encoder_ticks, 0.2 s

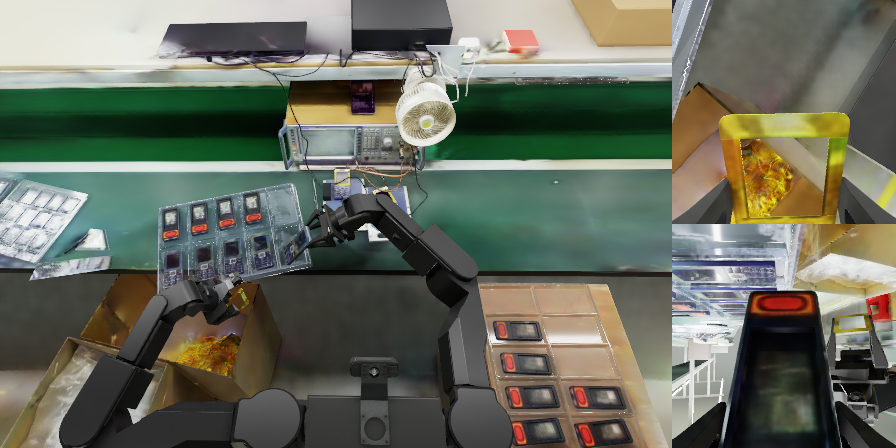R joints -84 2 70 -50 89 -58 -50, 486 165 899, -23 85 -48, -96 -26 0, 53. L joints 83 -91 -78 109 93 -39 -67, 316 367 822, 27 -37 -89, -85 -53 -3, 53. Camera -123 48 1860, 56 3 -83, 2 -100 -3
1092,2072,2841,1477,3060,1389,1476,53,2993,1017,1162,3292,3110,1602,1282,53

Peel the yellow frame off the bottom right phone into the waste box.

1092,2072,2841,1477,3060,1389,1476,42,2970,963,1136,3325,3066,1595,1294,50
